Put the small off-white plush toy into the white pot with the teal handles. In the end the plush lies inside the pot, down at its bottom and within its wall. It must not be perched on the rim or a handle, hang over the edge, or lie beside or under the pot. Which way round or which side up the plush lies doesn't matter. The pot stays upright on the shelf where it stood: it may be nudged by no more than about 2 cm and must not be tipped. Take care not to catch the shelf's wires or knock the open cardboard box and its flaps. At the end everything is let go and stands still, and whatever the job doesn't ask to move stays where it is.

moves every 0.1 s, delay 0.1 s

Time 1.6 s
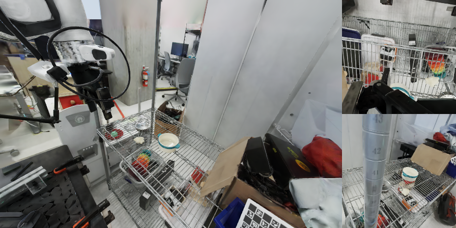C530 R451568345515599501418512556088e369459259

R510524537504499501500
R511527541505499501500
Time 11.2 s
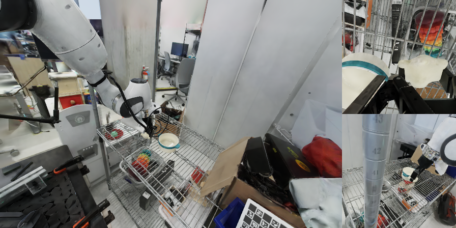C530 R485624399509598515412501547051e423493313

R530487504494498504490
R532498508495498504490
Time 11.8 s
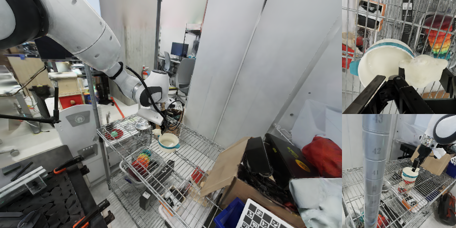C530 R499620398505600508412501547051e428499313

R528515511496497503490
R523515510496497502490
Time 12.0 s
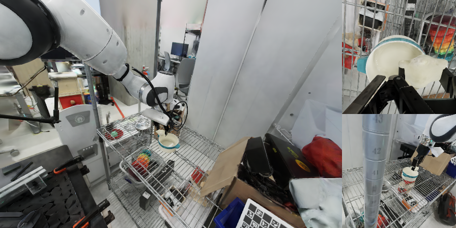C530 R505622399503600505412500547051e431505315

R519514510496497502490
R516512509497497502490
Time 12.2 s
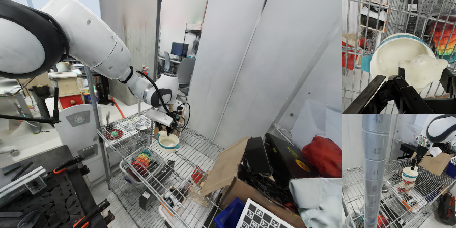C530 R508624399502600504412500547051e432510316

R514509508497498502490
R512507507498498501490
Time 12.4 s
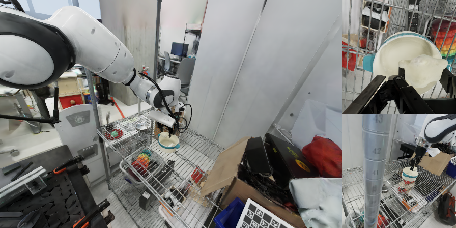C530 R510626400501600503412500547051e433514317

R510506507498497501490
R509506506498497501490
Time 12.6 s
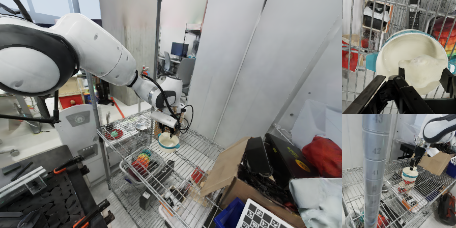C530 R512627400501600502412500547051e434517318

R508506506497497501490
R506504505498497501490
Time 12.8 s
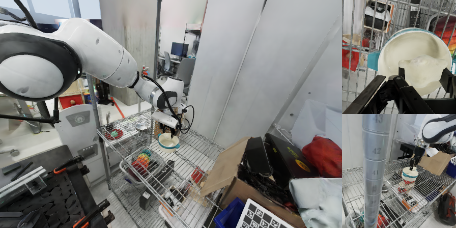C530 R513627400501600501412500547051e435519318

R503502505498497501490
R500501505499497501490
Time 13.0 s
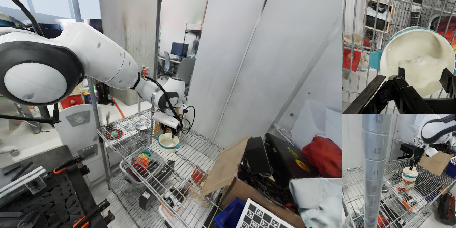C530 R514628401501600501412500547050e435521318

R499500504499497501490
R498499504499497501490
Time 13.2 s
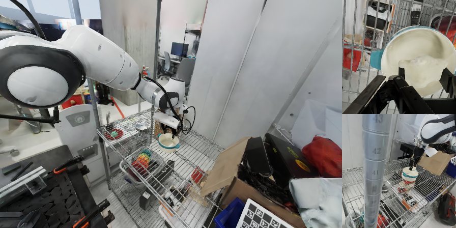C530 R515628401501600501412500547050e435522318

R497499503499497501490
R497499504
